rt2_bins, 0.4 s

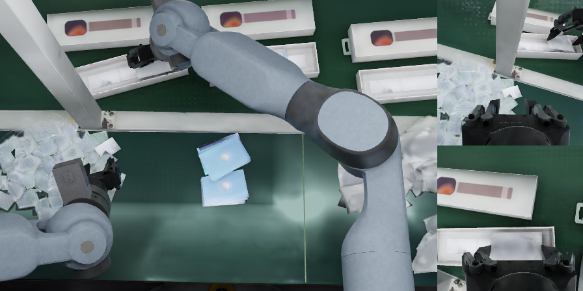R 607 139 37, 16 25 -96, 29 -94 -19, 82. L 373 228 107, 53 9 -84, 27 -96 7, 42. Camera 148 -2 1265, 22 0 -97, 2 -100 0

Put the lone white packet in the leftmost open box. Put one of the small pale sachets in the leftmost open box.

0 128 127 126 128 126 128 26 128 127 128 128 128 128 151
